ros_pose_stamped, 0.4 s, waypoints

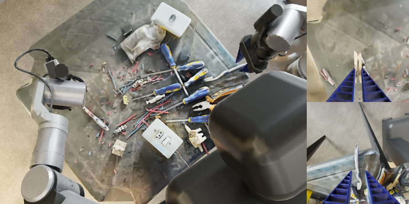R 259 -291 42, 4 17 -98, -97 23 0, 30. L 475 241 66, 25 1 -97, -16 -99 -5, 14. Camera 119 148 1276, 16 -10 -98, -55 -84 0
right_pose: {position: {x: 0.2589, y: -0.2913, z: 0.0417}, orientation: {x: -0.618, y: 0.781, z: 0.057, w: 0.070}}
right_gripper: {position: 0.0301}
left_pose: {position: {x: 0.4746, y: 0.2406, z: 0.0657}, orientation: {x: -0.988, y: 0.082, z: -0.127, w: 0.016}}
left_gripper: {position: 0.0142}

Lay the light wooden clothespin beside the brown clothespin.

right_pose: {position: {x: 0.2592, y: -0.2918, z: 0.0420}, orientation: {x: -0.618, y: 0.781, z: 0.055, w: 0.067}}
right_gripper: {position: 0.0299}
left_pose: {position: {x: 0.4995, y: 0.3374, z: 0.0547}, orientation: {x: -0.983, y: 0.005, z: -0.181, w: 0.023}}
left_gripper: {position: 0.0101}
